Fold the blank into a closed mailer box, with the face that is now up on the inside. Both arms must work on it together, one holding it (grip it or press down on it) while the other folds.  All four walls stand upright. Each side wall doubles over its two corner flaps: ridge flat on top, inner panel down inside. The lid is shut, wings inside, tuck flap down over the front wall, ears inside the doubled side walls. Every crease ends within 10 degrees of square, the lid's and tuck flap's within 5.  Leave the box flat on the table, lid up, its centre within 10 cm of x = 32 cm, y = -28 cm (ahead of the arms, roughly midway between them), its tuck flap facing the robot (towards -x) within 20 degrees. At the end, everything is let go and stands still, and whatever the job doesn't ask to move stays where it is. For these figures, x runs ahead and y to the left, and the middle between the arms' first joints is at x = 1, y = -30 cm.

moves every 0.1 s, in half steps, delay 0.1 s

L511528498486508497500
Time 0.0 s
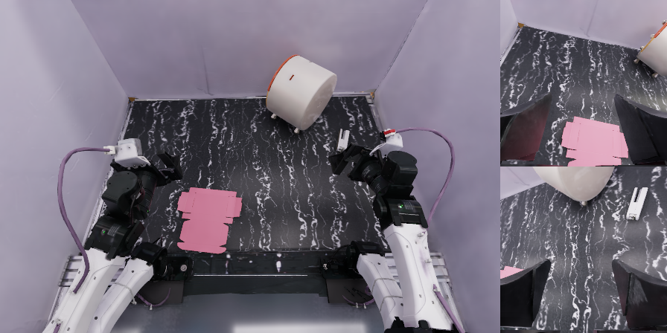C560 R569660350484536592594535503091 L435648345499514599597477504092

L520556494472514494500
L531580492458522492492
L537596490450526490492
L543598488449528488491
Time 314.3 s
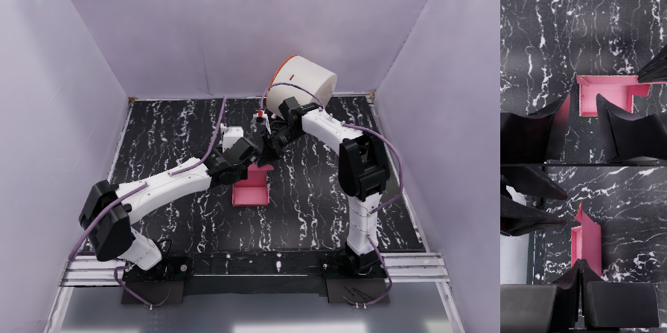C560 R504683359415544473501554584001 L485680353499571570600501501039

L498528523
L497528521
L499528517
L500524514
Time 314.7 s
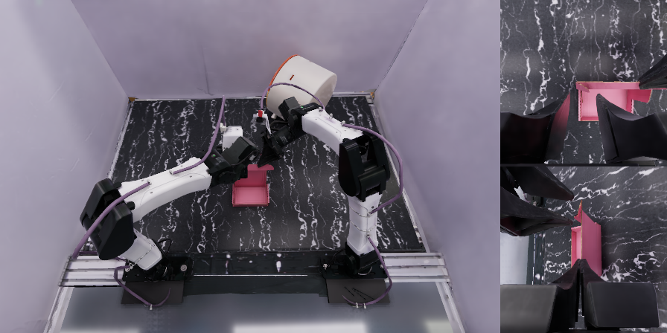C560 R504683359415544473501554584001 L485682356499571570600500502039

L502522513
L498520511497502502495
L494518506497502502495
L493518504497502502493
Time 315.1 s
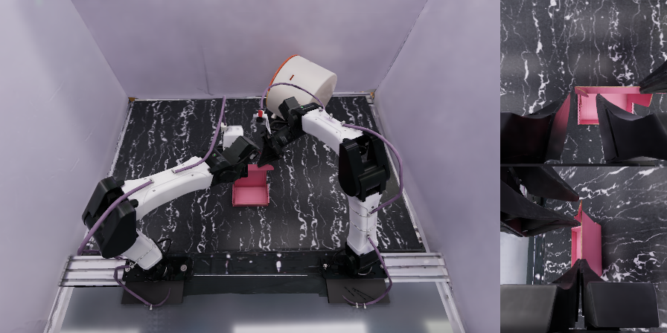C560 R504683359415544473501554584001 L485683357500571571600499501035

L492516503
L492514503498502504494
L492510503
L493508500497502502495
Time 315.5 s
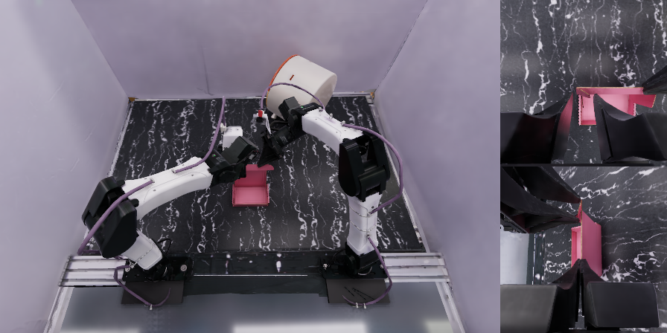C560 R504683359415544473501554584001 L485684357499571570600500501029

L492504498
L492502496
L491502494
L490500492498502501495
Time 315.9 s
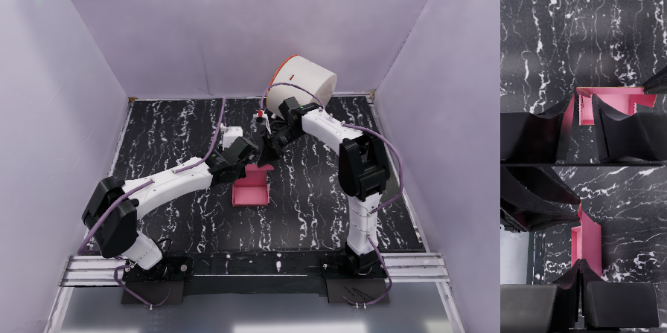C560 R504683359415544473501554584001 L485684357499571570600500501027

L490498492498502501495
L489496491498502501494
L489494491
L487496492499500503494
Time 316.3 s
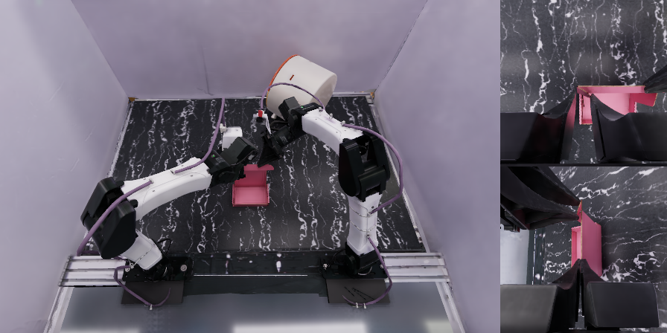C560 R504682359415544473501554584001 L484684356500571570600499501020

L486498493499500503495
L485498496498498504493
L482500495
L483500497
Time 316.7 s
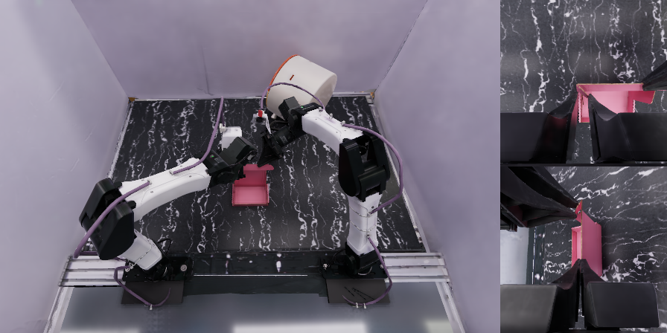C560 R503682359415544473501554584001 L485684356501572570600498500013

L483500497
L485500496
L488500496
L493498500
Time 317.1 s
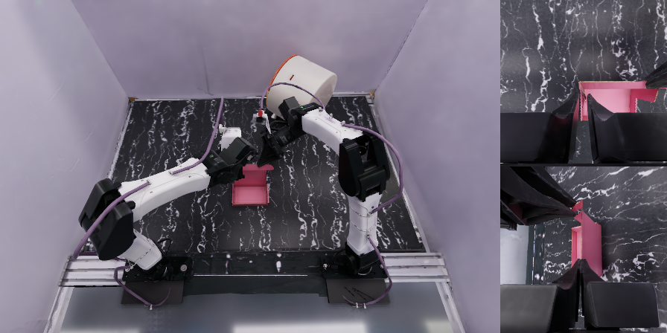C560 R503682359415544473501554584001 L483684355499573569600501500013

L497496502
L501496504
L502496503
L502500503
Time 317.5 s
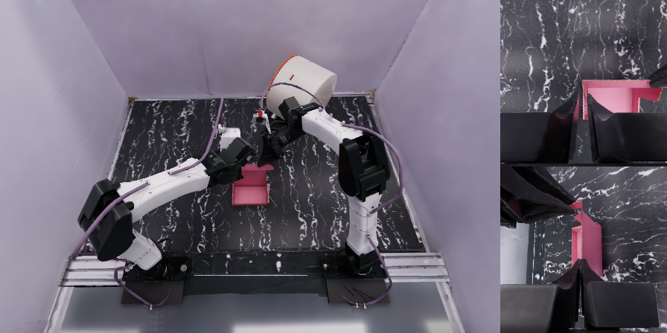C560 R504682359415544473501554584001 L483684355499572569600501501013

L502500503
L502500503
hold
hold
L502500503
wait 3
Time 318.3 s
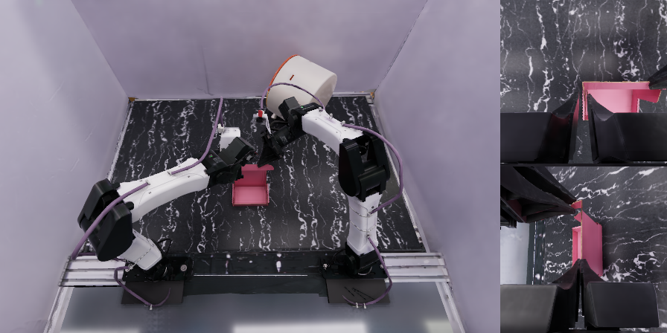C560 R504682359415544473501554584001 L483683355499572569600501501013

hold
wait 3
L500504500500502500495
L500504500500502500495
L501504502500502500490
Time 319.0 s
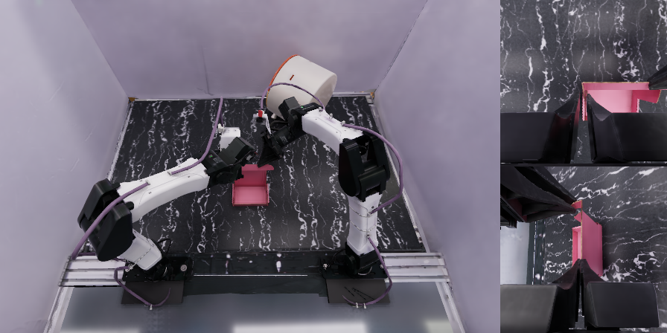C560 R504682359415544473501554584001 L482684355499572569600501501006

L501500502500500500495
L504498502
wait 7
L504498502
L504498502
hold
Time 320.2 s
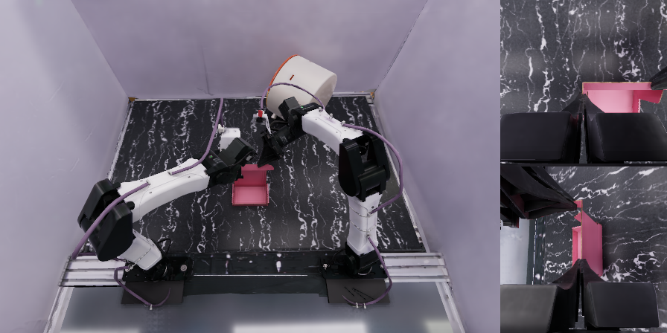C560 R504682359415544473502554584001 L483684355499572569600501500000

hold
hold
hold
L500498500502500499514
L498498501502500499509
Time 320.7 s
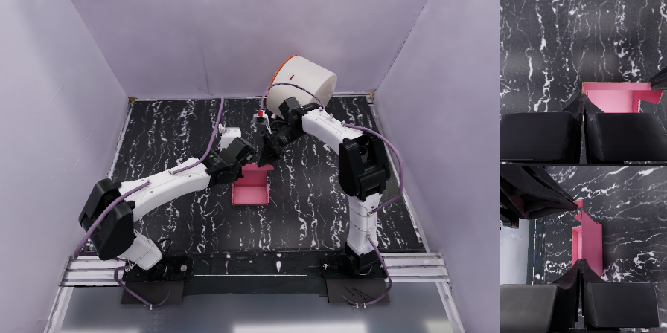C560 R504682359415544473502554584001 L483684356499572569600501500002

L498498501502500499516
L498498501502500499507
L498492489502500499507
L497484478
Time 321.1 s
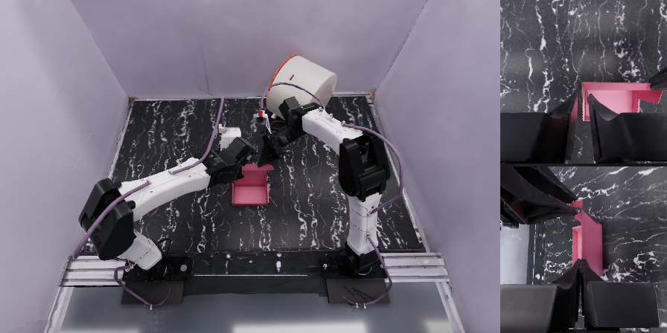C560 R504682359415544473502554584001 L483684356499572569600501500017

R497496502504498502500 L495476467
R494492506509498503500 L491470458
R494492506514498503500 L477472458501506497500
R494490506518498502500 L460480462501512497500
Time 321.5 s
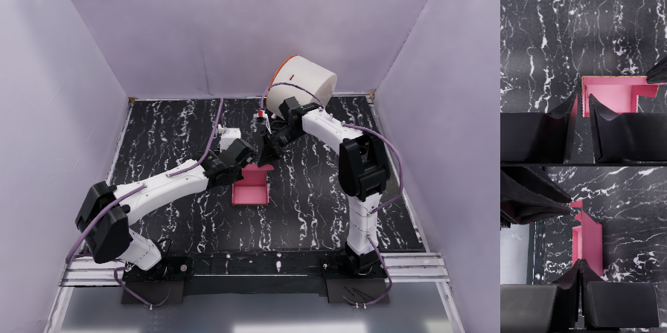C560 R504682359414544473502554584001 L483680353500571571600500500018

R494488506528498503500 L446490466499518498500
R493484507533498502500 L445502464497526499500
R491484508540500502500 L463508474499536498500
R489486509544500502500 L483516478501546497500
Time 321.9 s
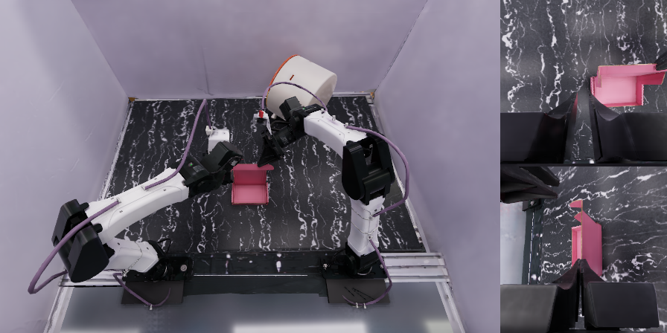C560 R503680359414545476500546589001 L474677349505569572600499494018

R493492507546500501500 L497518481502554496493
R491494508548502499500 L506518484503556493493
R491494508550502500500 L509514484503558493493
R493496507550502500500 L512512485504560492500
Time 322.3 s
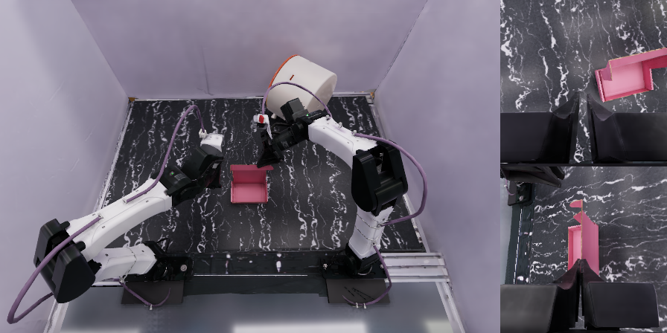C560 R503679356414548484499530595001 L471679347520568571597497475011

R491494508550502500500 L513510484506562491500
R491494508550504500500 L512512482506564491500
R491494508553504501500 L513512479506564491491
R492494506553504501500 L516510477507564488491
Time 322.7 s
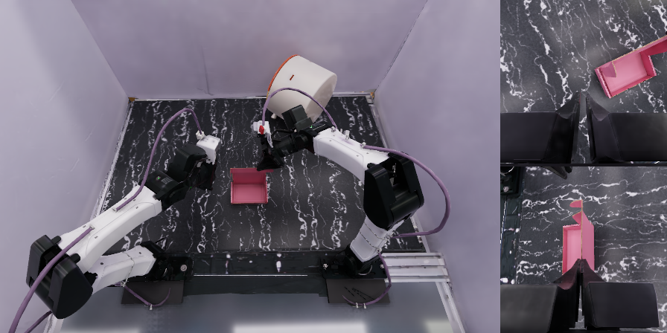C560 R503679352414551492499513599001 L468680347537565566589496455004

R490492507554504502500 L522514476507566488500
R491492508554504502500 L529514476507566488500
R490494507554504502500 L532516476508568487500
R490494507554506502500 L535516477508568487500
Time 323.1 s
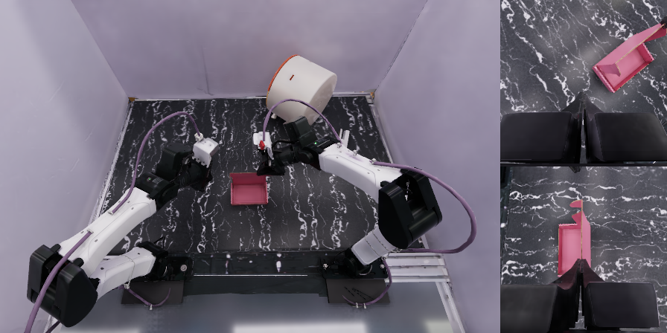C560 R503679347414551501498494600001 L468680346553562558577495436000

R491496504554506502500 L534522475507568488500
R491496504554506502500 L533524473506568487500
R492494506554506502500 L533522471506566487500
R490494507555508504500 L531518470507566486500
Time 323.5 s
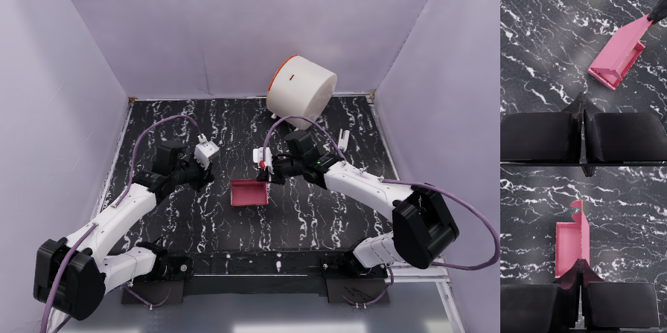C560 R502681342414550510497475597001 L469683346567559545559495420000

R491494508555508504500 L531516467506566484500
R491496508554508505500 L529512468506566484500
R491494511554510505500 L528508470506566484500
R491494511555510507500 L528500470507566481500
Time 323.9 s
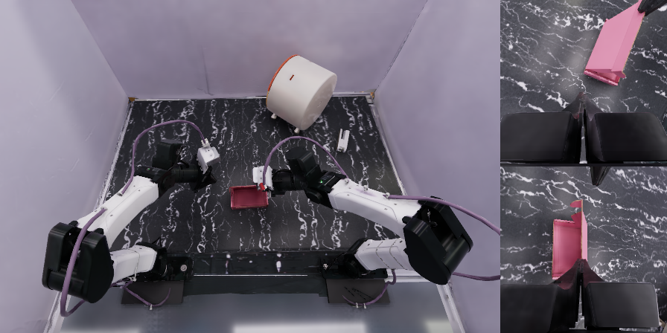C560 R502684337414548518496458591001 L470687345577557529538496408000

R491492508555510507500 L532498469505556482500
R492492510556510508500 L534500465502546482500
R493492514556512508500 L538500463501538483500
R493490514554512509500 L538498467498534482500
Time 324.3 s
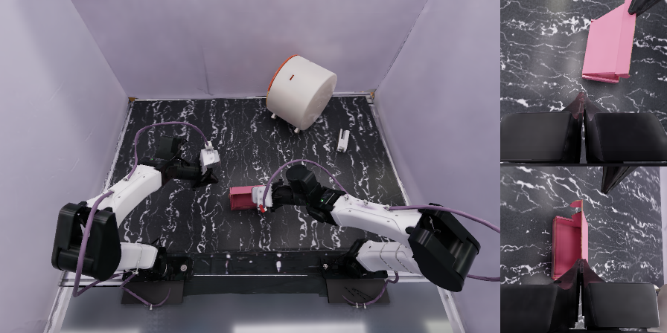C560 R502688332414544525494441581001 L472689345582554518521500402000

R498494516552514509500 L539498469496532483500
R501496516550514507500 L541498471496530483500
R502494518546514508500 L539500469494530484500
R500492522542514508500 L539498469494530484500
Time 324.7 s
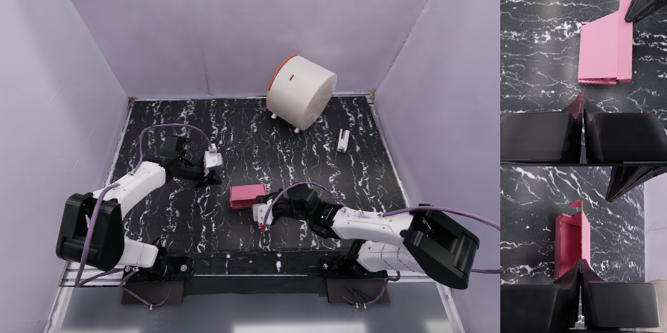C560 R502692329414539532493428569001 L475690345584553511512501401000

R498490523537514509500 L546500472494524484500
R498488523535512510500 L549500470493520486500
R502490521532512508500 L552500470493516486500
R503490519528512506500 L549504472490512485500
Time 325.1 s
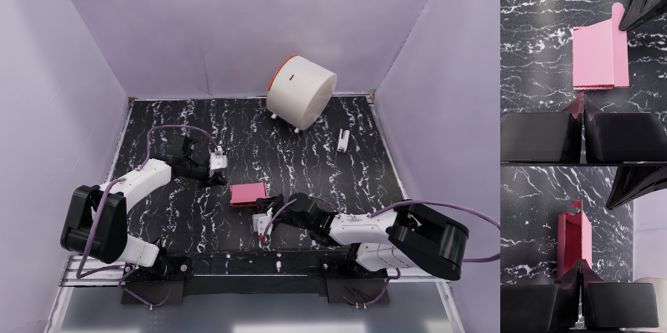C560 R503695328414535537494421560001 L480691344585552506504503400000

R506490520522512504500 L541508475488508486500
R503486519518512505500 L528508474488506489500
R504486521513510506500 L524512472486506490500
R502486518512510507500 L523514470486506493500
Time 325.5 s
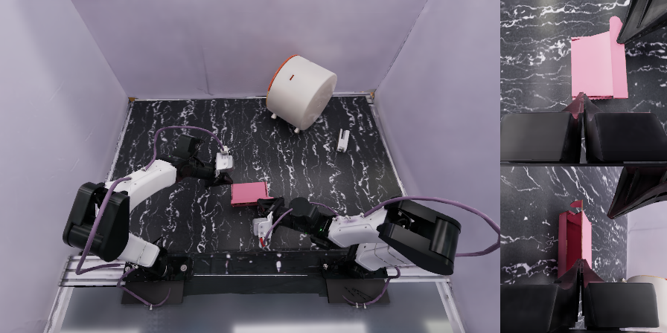C560 R503696328414533540494417556001 L484690345586550506504505400000

R501486516511508505500 L525518469486506493500
R502488518511510505500 L524520467485506496500
R501488516511510505500 L519520471485506496500
R500488514508508504500 L513518472487506494500
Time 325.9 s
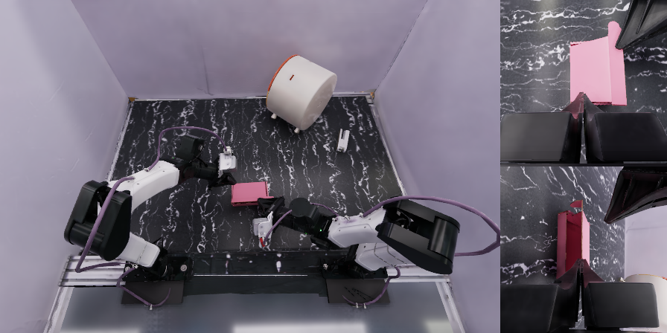C560 R503695329415532542495416554001 L487691345587549505503504400000

R499488510505504504500 L508516473487506494500
R500488507505502504500 L507512471488506496500
R499492506 L506514469488506496500
R499496503 L505514468486506497500
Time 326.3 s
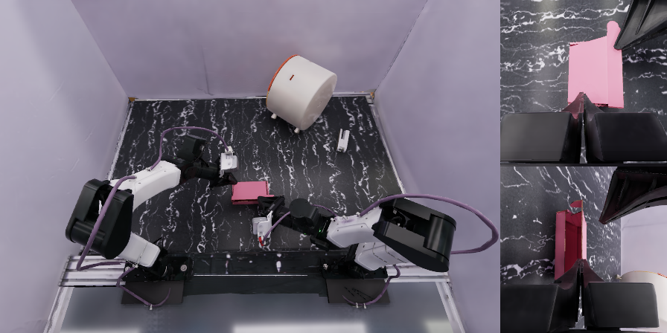C560 R503694330415529544498415552001 L487691345587549505504504400000

L504512471488506496500
R503504501 L506504479489506495500
R502506499 L504500485494504494500
R502506499 L505498489495504496500
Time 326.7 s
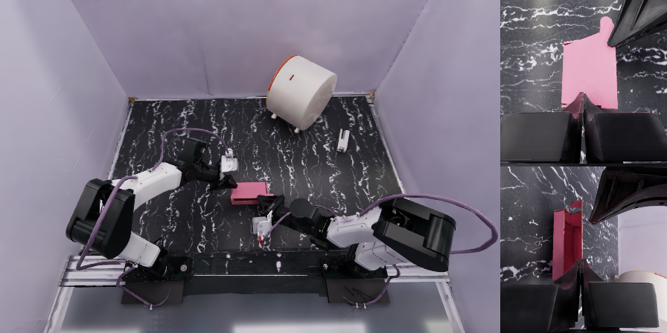C560 R503693330415528545498414551001 L487693342587549502502499400000

R501506497 L503498493
R502504499 L503496498
R501504497
hold
